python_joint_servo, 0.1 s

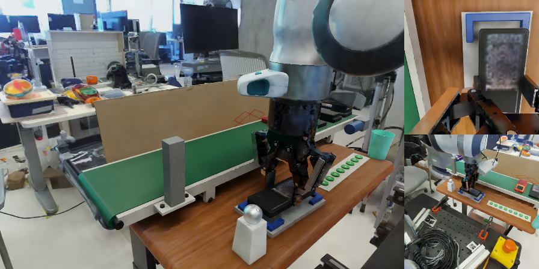R joints -3 23 11 -138 -10 160 -74, 480 79 37, -1 1 -100, -100 -1 1, 53. Camera 251 422 295, 75 -55 -37, -59 -81 2
arm.servo_j([-0.058, 0.403, 0.189, -2.412, -0.176, 2.789, -1.300])
arm.gripper.move(0.053)

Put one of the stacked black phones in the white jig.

arm.servo_j([-0.054, 0.403, 0.176, -2.414, -0.194, 2.803, -1.297])
arm.gripper.move(0.035)
